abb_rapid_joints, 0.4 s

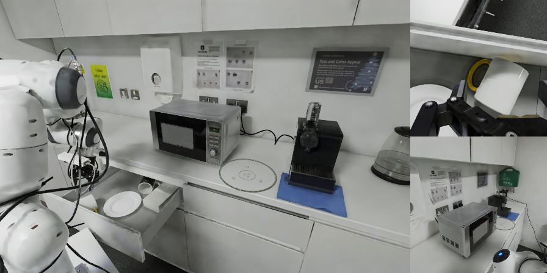R joints 14 16 42 -131 8 127 23, 210 404 -34, -39 -7 -92, -42 90 11, 87. Camera 38 -539 580, 67 61 -42, 67 -74 -1
MoveAbsJ [13.7,16.1,41.7,-131.1,8.5,126.8,23.4], vmax, fine, tool0;
g_MoveTo 87.1;

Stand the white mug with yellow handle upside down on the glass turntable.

MoveAbsJ [15.9,24.9,36.2,-122.2,10.6,124.7,40.6], vmax, fine, tool0;
g_MoveTo 87.5;
